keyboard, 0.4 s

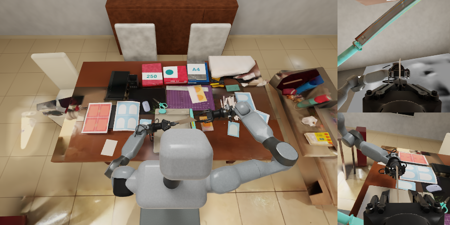R 193 1068 554, -89 46 0, -8 -15 99, 44. L 68 1128 548, 96 -28 5, -9 -14 99, 2. Camera 1398, 0 87 49, 100 0 0

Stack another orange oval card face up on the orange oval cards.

R> a9 f5 s1 L> x2
